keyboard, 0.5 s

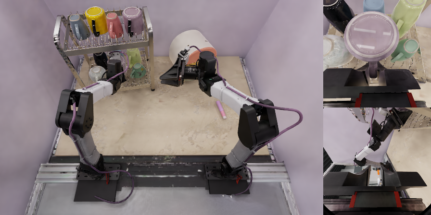R 10 572 464, -98 10 16, 12 98 17, 33. L -243 754 631, -15 51 85, 98 0 17, 17. Camera 858, 0 87 49, 100 -1 0

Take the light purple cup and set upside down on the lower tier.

L> a2 f15 k1 x16
